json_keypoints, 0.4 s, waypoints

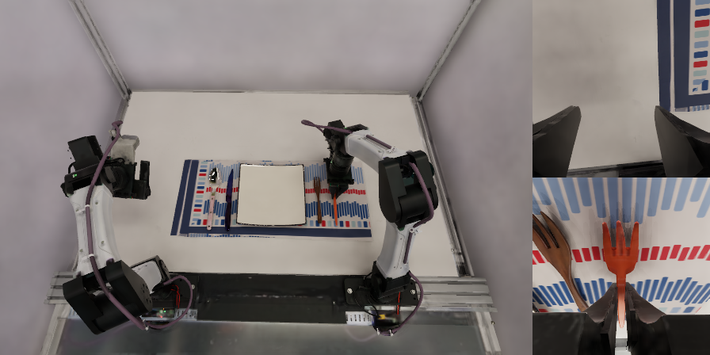R 295 -199 26, -2 0 -100, -1 -100 0, 6. L 236 381 154, 54 -7 -84, -12 -99 1, 70. Camera -168 5 942, 49 1 -87, 2 -100 0
{"right": {"points": [297.3, -198.9, 146.4, 294.9, -186.3, 26.4, 294.5, -212.5, 26.5]}, "left": {"points": [171.2, 389.8, 254.4, 230.6, 336.3, 154.2, 241.0, 425.5, 153.0]}}

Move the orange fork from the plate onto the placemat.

{"right": {"points": [297.2, -198.3, 138.2, 294.1, -179.2, 18.0, 293.6, -219.8, 18.5]}, "left": {"points": [171.1, 390.0, 254.2, 230.4, 336.4, 154.0, 240.8, 425.7, 152.8]}}
